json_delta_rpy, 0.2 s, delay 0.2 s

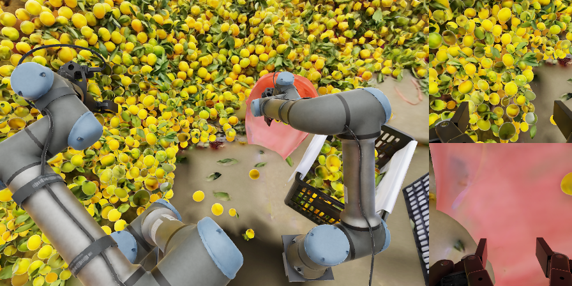R 686 -312 137, -1 0 -100, 51 -86 0, 54. L 378 376 609, 47 -2 -88, 0 -100 2, 87. Camera -159 30 1239, 55 -2 -84, -3 -100 0

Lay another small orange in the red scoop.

{"right": {"position": {"x": -69.4, "y": 77.7, "z": -12.5}}}
